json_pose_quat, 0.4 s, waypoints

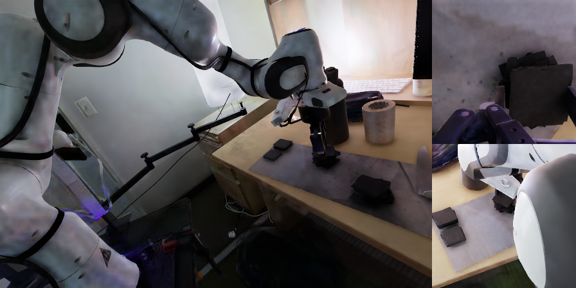R 665 146 47, 0 0 -100, 60 80 -1, 58. Camera 387 -373 457, -1 91 -42, 91 -17 -38
{"arm": {"position": [0.665, 0.146, 0.047], "rotation": [0.002, -0.314, -0.949, 0.002], "gripper": 0.058}}

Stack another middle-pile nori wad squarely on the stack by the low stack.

{"arm": {"position": [0.666, 0.147, 0.047], "rotation": [-0.003, -0.300, -0.954, 0.001], "gripper": 0.010}}
